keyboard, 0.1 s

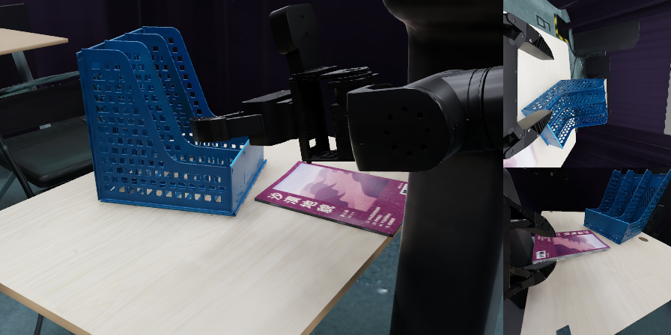R 300 377 986, -76 58 -30, 45 79 41, 50. L -51 239 723, -70 25 67, 69 1 72, 94. Camera 454, 0 39 92, 100 0 0

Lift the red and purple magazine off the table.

R> d3 f2 s2 k1 x1
